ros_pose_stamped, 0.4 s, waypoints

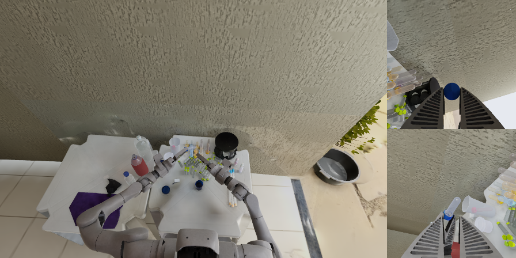R 562 5 290, 70 70 -12, 14 -30 -94, 31. L 613 100 280, 73 -68 0, -21 -22 95, 31. Camera -72 -3 1317, 64 4 -76, 4 -100 -2
right_pose: {position: {x: 0.5616, y: 0.0047, z: 0.2896}, orientation: {x: -0.727, y: 0.175, z: -0.347, w: 0.565}}
right_gripper: {position: 0.0311}
left_pose: {position: {x: 0.6129, y: 0.0999, z: 0.2804}, orientation: {x: 0.684, y: 0.179, z: 0.377, w: 0.599}}
left_gripper: {position: 0.0314}

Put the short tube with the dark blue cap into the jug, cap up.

right_pose: {position: {x: 0.5416, y: 0.0322, z: 0.2743}, orientation: {x: -0.818, y: 0.147, z: -0.311, w: 0.462}}
right_gripper: {position: 0.0331}
left_pose: {position: {x: 0.6430, y: 0.1260, z: 0.2887}, orientation: {x: 0.767, y: 0.142, z: 0.392, w: 0.487}}
left_gripper: {position: 0.0264}
